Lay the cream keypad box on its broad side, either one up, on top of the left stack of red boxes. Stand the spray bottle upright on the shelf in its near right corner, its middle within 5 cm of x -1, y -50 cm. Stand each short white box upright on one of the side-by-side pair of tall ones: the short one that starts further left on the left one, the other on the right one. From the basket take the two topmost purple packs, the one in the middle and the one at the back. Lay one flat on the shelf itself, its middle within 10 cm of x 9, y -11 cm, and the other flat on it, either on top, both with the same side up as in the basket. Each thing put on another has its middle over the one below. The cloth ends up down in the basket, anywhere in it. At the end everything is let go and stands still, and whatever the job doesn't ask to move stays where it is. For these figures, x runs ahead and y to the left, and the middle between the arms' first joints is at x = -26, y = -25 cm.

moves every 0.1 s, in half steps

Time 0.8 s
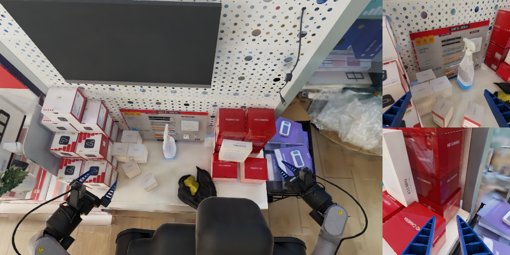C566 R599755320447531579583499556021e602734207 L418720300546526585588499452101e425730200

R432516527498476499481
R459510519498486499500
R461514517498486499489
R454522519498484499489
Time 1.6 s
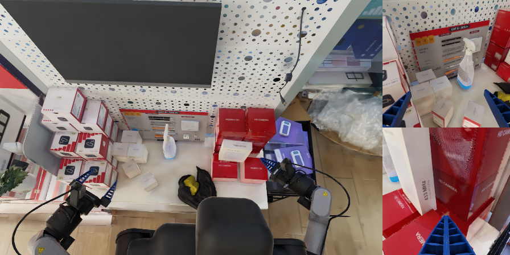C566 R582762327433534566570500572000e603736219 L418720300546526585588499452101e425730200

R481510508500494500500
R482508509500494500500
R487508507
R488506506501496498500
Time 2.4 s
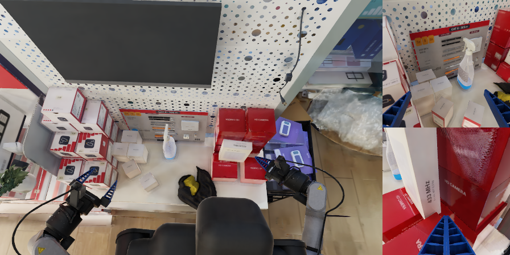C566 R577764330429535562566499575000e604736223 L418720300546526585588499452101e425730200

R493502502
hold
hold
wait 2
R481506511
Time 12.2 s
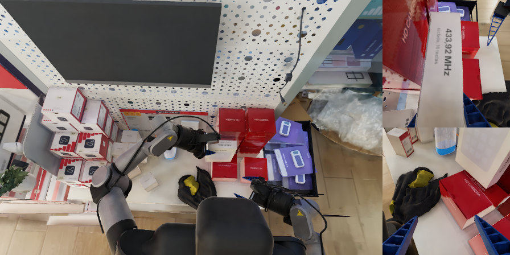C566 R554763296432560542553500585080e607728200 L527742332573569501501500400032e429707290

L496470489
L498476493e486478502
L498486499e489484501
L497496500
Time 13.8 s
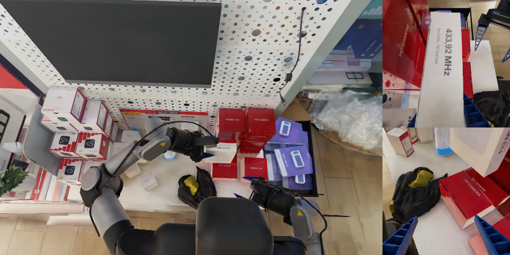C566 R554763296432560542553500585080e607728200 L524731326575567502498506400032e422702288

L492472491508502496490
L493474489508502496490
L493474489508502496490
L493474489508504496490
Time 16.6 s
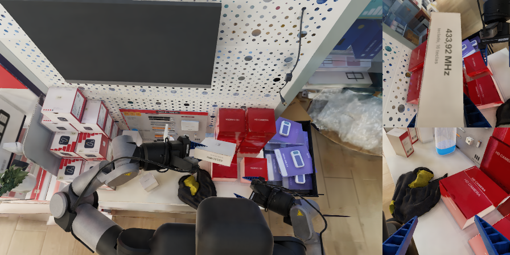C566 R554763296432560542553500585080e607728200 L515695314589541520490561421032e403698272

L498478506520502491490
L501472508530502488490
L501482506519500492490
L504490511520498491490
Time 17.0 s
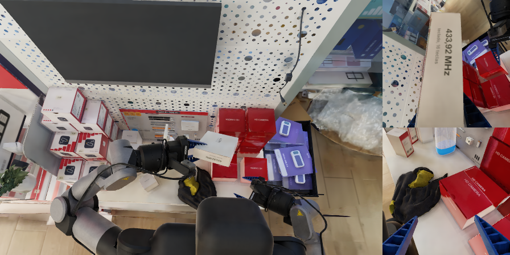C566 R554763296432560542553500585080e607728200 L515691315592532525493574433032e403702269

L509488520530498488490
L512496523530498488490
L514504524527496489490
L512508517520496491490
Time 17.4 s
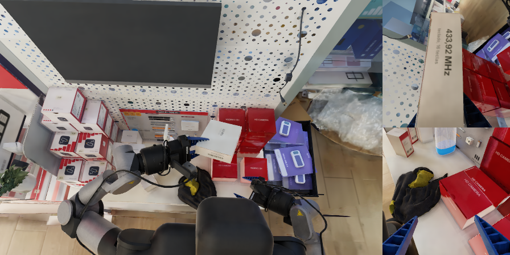C566 R554763296432560542553500585080e607728200 L517690320593519532500587450032e405710266

L513510516518496494490
L515512520518496494490
L516514518518496494490
L512512517514496496490
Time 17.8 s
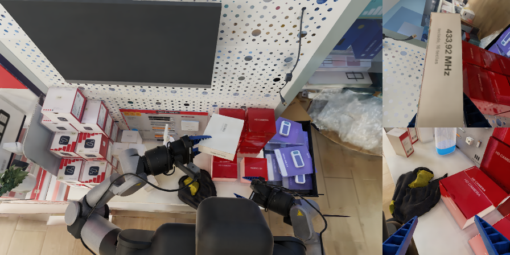C566 R554763296432560542553500585080e607728200 L520692323592511537504592462032e408717264

L513514516514496496490
L513516518514494496490e526538490
L515518520514494496490
L515516520514494496490
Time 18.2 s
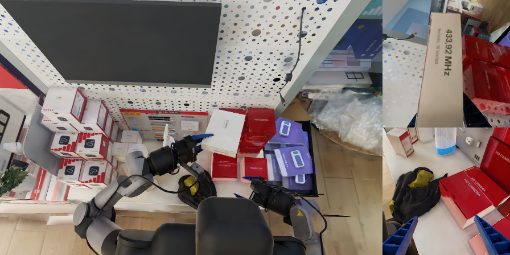C566 R554763296432560542553500585080e607728200 L522695327591504542508596473032e413723262

L511512512508496496490
L512514510511494499490
L516516515516490500490
L519520515514490498490
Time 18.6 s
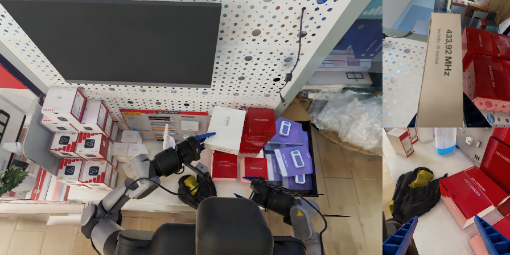C566 R554763296432560542553500585080e607728200 L525698330588500547509598483032e418729260

L516516513514490498490
L517516508515486504490
L519516502515482507490
L520512498513486506490
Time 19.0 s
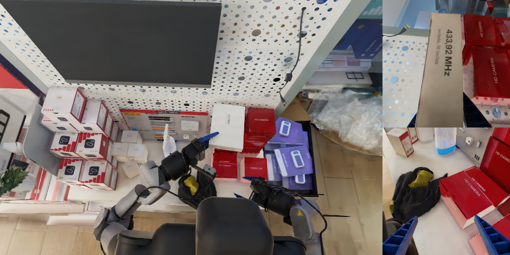C566 R554763296432560542553500585080e607728200 L528702333583497556507600495032e427737256

L516512500508488506490
L513512503505488507490
L513508500503490505490
L512508502503492505490
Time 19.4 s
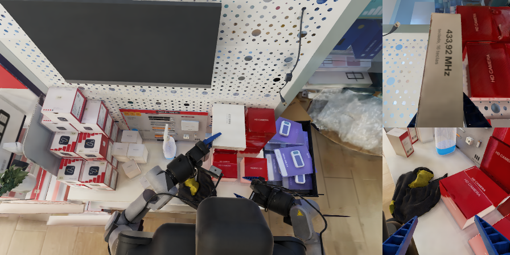C566 R554763296432560542553500585080e607728200 L530704334577499563501600499032e435742253

L510504500503494503490
L504506501
L503508503
L502510504
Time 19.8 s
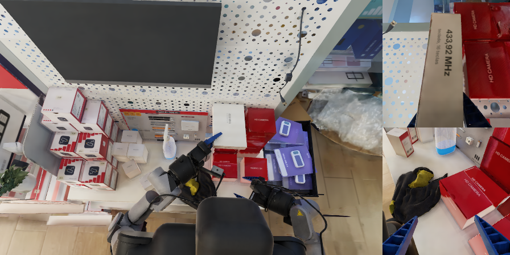C566 R554763296432560542553500585080e607728200 L530706335576499565501600500032e437743252

L503510503
L502508501
L502506501e489496504
L503506503e489496504
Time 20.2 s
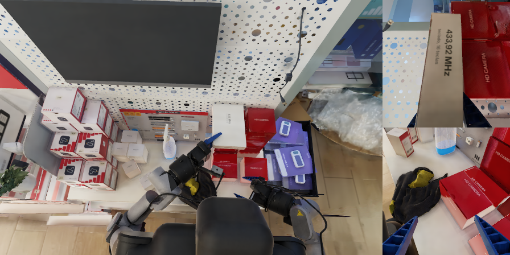C566 R554763296432560542553500585080e607728200 L530708335576500565501600500032e436743251

L503506503
hold
L502504501
L502506501
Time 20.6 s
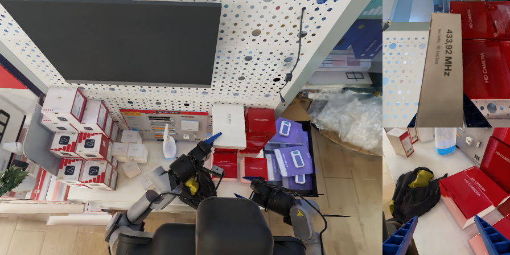C566 R554763296432560542553500585080e607728200 L531708336576499565501600500032e436743252

L502508501
L500510503
L500510503
L500510503
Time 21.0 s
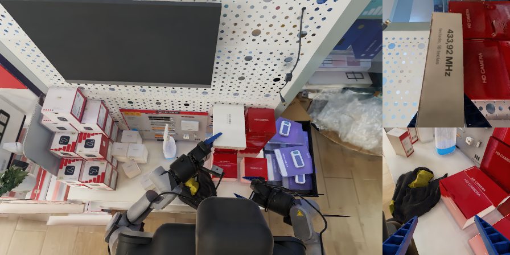C566 R554763296432560542553500585080e607728200 L531709336576499565501600500032e435743251

L500508503
L500508503
L499506502
L499506502
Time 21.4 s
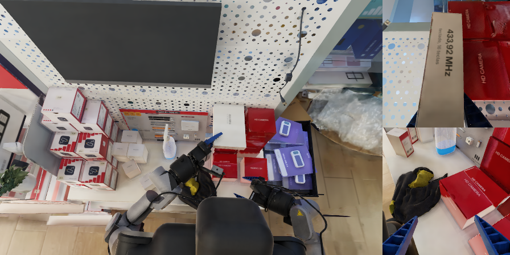C566 R554763296432560542553500585080e607728200 L531710336576499564501600501034e435743251

L499506502
L499504502
L499504502
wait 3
L499502502500500500522
L499502502500500500522
L500500500500500500518
L501496498
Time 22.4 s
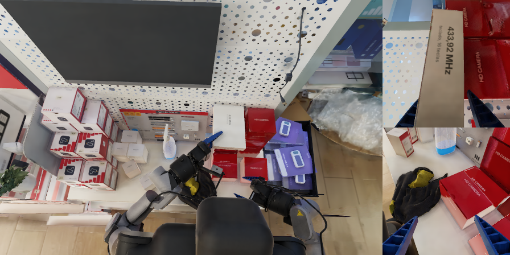C566 R554763296432560542553500585080e607728200 L531711336576499565501600500055e435742251

L501496498
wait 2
L490498497
L477498497
L470502499
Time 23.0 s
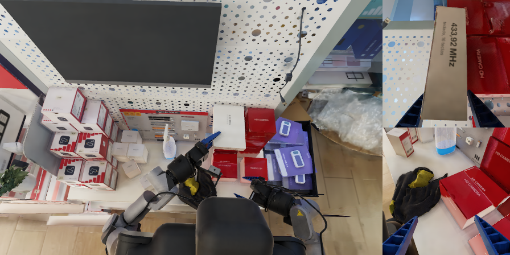C566 R554763296432560542553500585080e607728200 L528710336576499564501600501055e432742250

L470502499
L478502498
L478502498
L474500497
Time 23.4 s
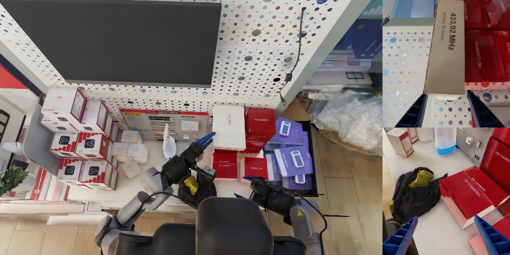C566 R554763296432560542553500585080e607728200 L523710335576499564501600501055e426739249

L472500500
L473500499
L476500498
L478500498
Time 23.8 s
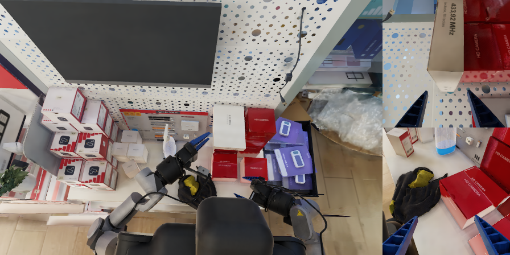C566 R554763296432560542553500585080e607728200 L518710335576499564501600501055e421736247

L481500498
L483500499
L484500500
L487500500
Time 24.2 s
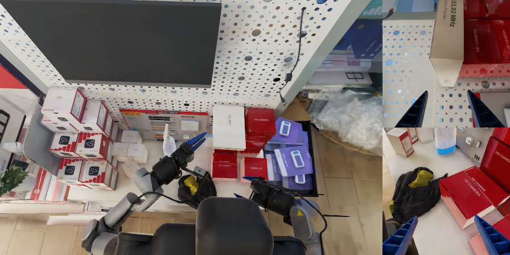C566 R554763296432560542553500585080e607728200 L515709335576499565501600501055e417734246

L488500498499500502505
L488500498499500502505
L490500500
L490500500
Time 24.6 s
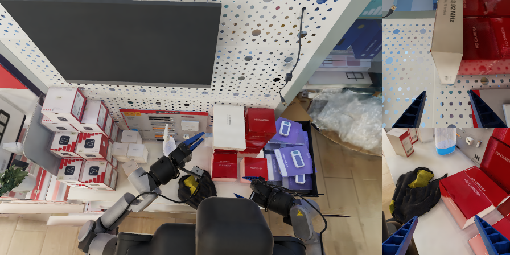C566 R554763296432560542553500585080e607728200 L513709335576500564500600500059e415732245

L491498498
L493500499
L493500499
L492500501
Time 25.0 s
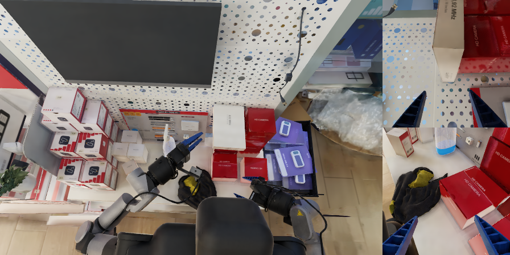C566 R554763296432560542553500585080e607728200 L511709335576499564500600500059e413731245

L492498501
L493498499
L493500499
L493500499
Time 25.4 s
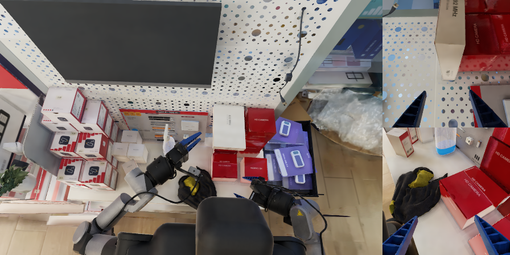C566 R554763296432560542553500585080e607728200 L510708335576499564500600500059e412730245

L490500500
L490500500
L494500501
hold
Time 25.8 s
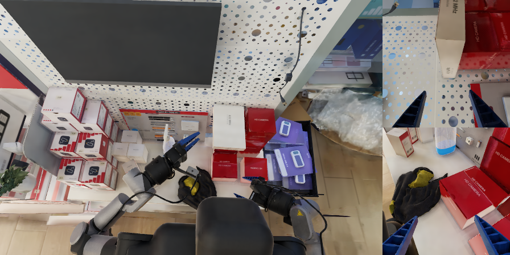C566 R554763296432560542553500585080e607728200 L508708335576500565500600500059e410729244

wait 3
L495502503497500497500e500500497
L479508514491496495500e501502493
L457516527482488493500e501504486
L436524538473482489500e505508478
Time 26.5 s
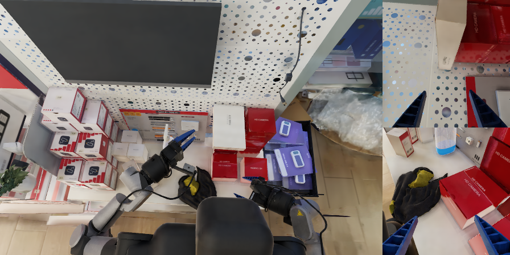C566 R554763296432560542553500585080e607728200 L502710338573503568505599491059e410729242

L416530540466478485500e507512472
L396536540459476480500e509512466
L382540531454474474500e510512459
L368544520453470470500e512512453
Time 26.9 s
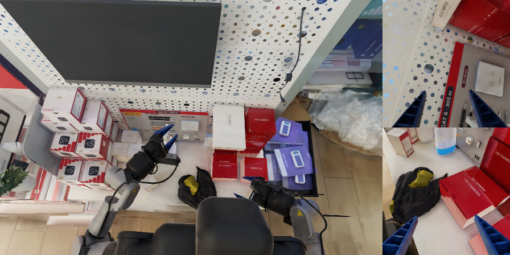C566 R554763296432560542553500585080e607728200 L481718345562515577525590463059e412731235

L362544502452470467500e513512449
L359542484452472461500e514510444
L358536466454472458500e516508441
L363528446457472458500e518504440
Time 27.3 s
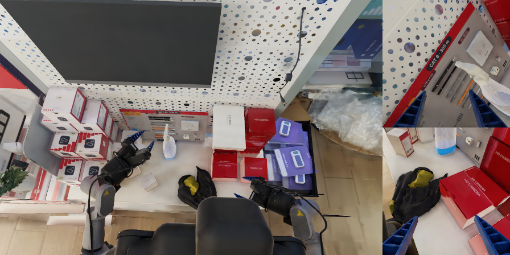C566 R554763296432560542553500585080e607728200 L453725340553526581556561444059e415733224

L374518430461474456500e519502438
L386508418468476456500e522500438
L398500410471478459500e522498441
L410492407476480463500e522494444
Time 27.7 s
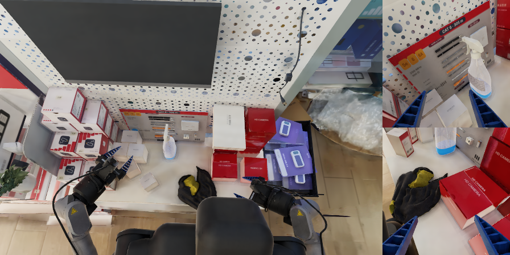C566 R554763296432560542553500585080e607728200 L431726323549529582579525444059e419732212

L426484407484482466500e524494448
L439482410487486472500e523494452
L452480420490488477500e520492459
L464482433494490482500e519492467
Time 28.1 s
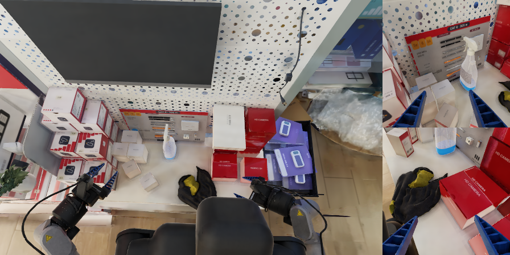C566 R554763296432560542553500585080e607728200 L420722306547527584586504450059e423731203

L476486450496492489500e514496476
L485492470498496493500e508498486
L494498488e505498494
L498502496
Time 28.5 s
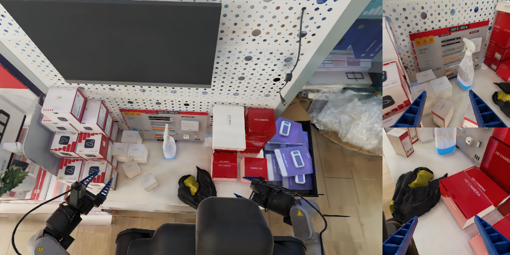C566 R554763296432560542553500585080e607728201 L418720300547526585588500452059e424730201

hold
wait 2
R475504508494496495500
R451508520486494492500
R432502524489492491500
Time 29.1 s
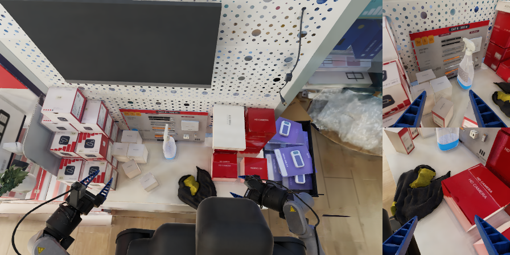C566 R548765298434566537552504585080e609730209 L418720300546526585588500452059e424730200

R427502521490492490500
R427502518491492492500e511510591
R425502514493494492500e508506586
R427510508495494491500
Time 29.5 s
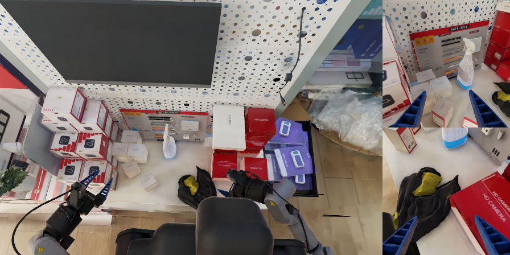C566 R534767301438573530550507586080e609733225 L418720300546526585588500452059e424730200

R423506503495494493500
R425506501497498495500e477512564
R426510497499500494500e479508558
R428512491499498494500
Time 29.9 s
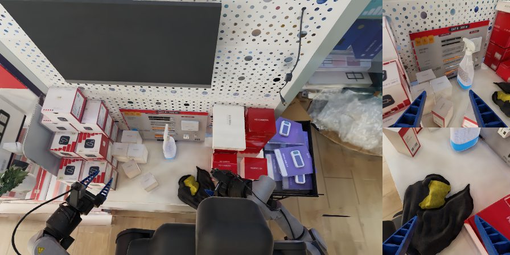C566 R520770301442577528551507586080e603736236 L418720300546526585588500452059e424730200

R434518486501502493500
R449522484502506491500
R456520478502504494500e482506519
R464514484501504496500e496498525
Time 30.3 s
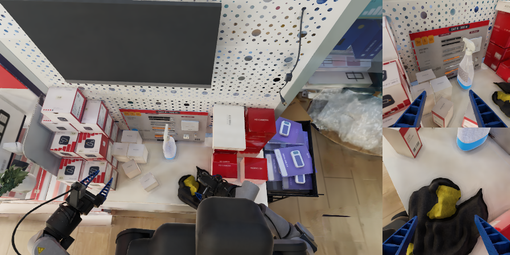C566 R511774298448579531555504583080e596740239 L418720300546526585588500452059e424730200

R479510491
R488514496503502497500
R496518499
R495518493498502499500e510492513
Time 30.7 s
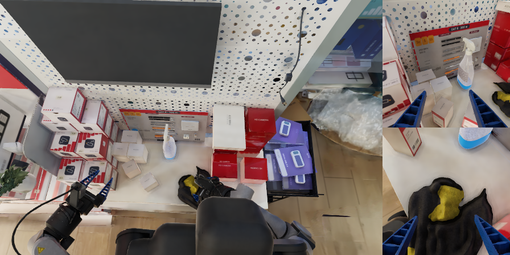C566 R508777297450580533557502582080e595740240 L418720300546526585588500452059e424730200

R497514497e512490520
R499510502503500497500
R500510500
R497512497500502497500
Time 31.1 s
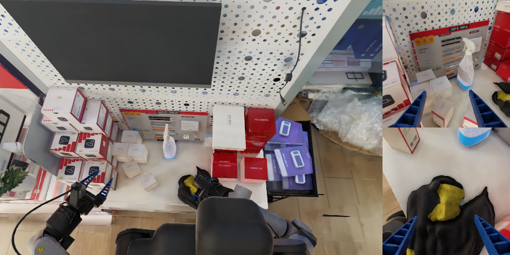C566 R508779298451581534558500582080e596739242 L418720300546526585588500452059e424730200

R498514499e504494514
R497508497e511490519
hold
hold
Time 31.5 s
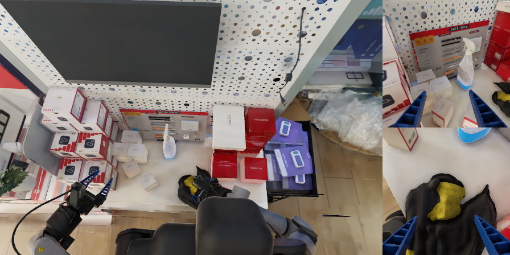C566 R508781297452581534558500581080e597738244 L418720300546526585588500452059e424730200

hold
hold
R495524503
R491550505
R492560504
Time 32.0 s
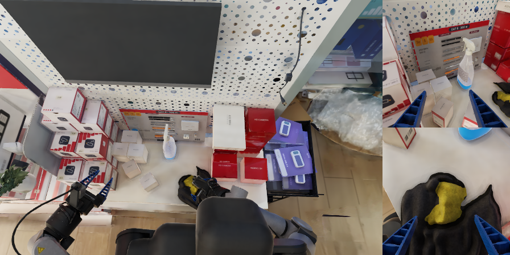C566 R507787298452581534558500581080e596739243 L418720300546526585588500452059e424730200

R493554502
R493544502
R493538502
R496522499500500500460
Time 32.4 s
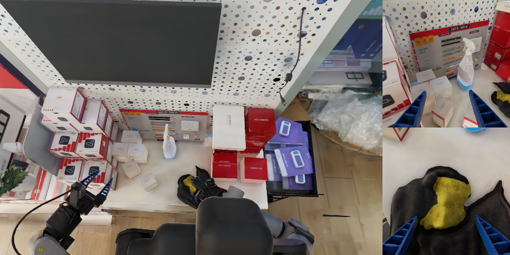C566 R505794300451580535558500581075e595740242 L418720300546526585588500452059e424730200

R503512497498500499460
R509514492498500496460
R510516490497502495460
R511516493497502495461
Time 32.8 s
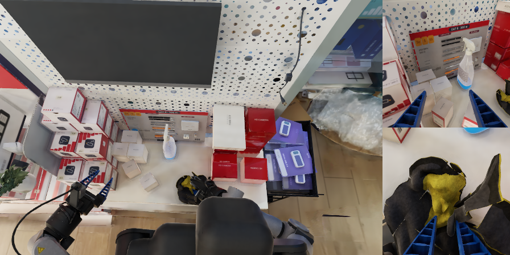C566 R505794300451580536558499581017e594740242 L418720300546526585588500452059e424730200

R508512493497500497475
R506510492497500497491
R505508494497500497491
R505508494498500499491
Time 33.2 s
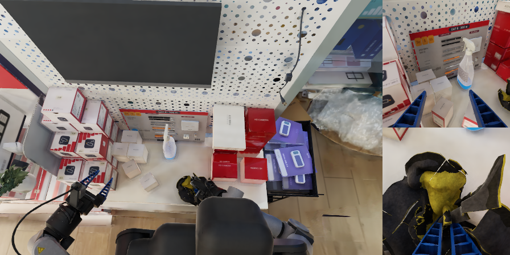C566 R505795300452580535558500581010e595740242 L418720300546526585588500452059e424730200

R507488495
R508470496
R506450502
R500434510
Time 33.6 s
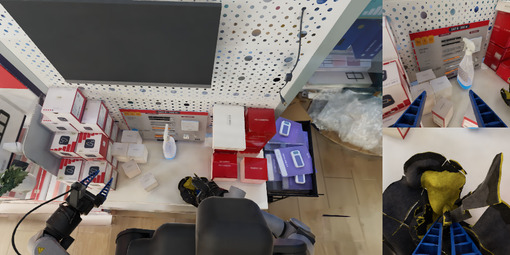C566 R507790298453582533558500581010e596739243 L418720300546526585588500452059e424730200

R500436510
R500442510
R498462509
R495480509
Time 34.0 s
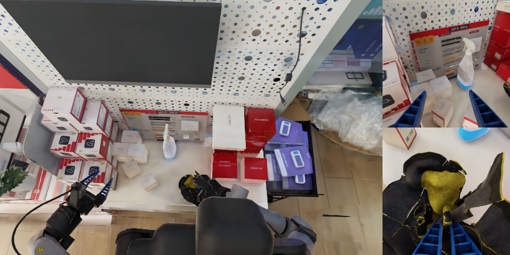C566 R508783298453582533558500581010e597738245 L418720300546526585588500452059e424730200

R495490506
R495490506
R495488506
R495488506
R495492506
